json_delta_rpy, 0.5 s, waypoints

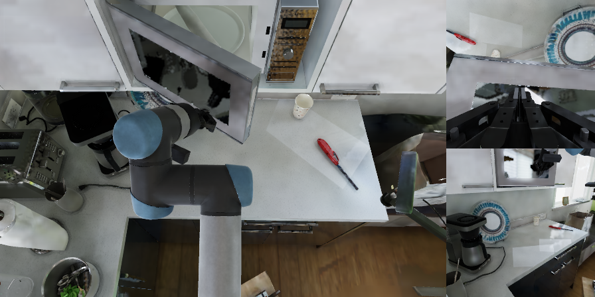R 587 52 613, 63 -31 -71, 44 90 0, 1. Camera 176 0 1220, 46 0 -89, 1 -100 0

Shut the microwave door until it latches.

{"arm": {"position": {"x": 23.5, "y": -18.2, "z": -0.6}, "rotation": {"roll": 0.0, "pitch": -0.2, "yaw": 2.4}, "grip": 0.00}}
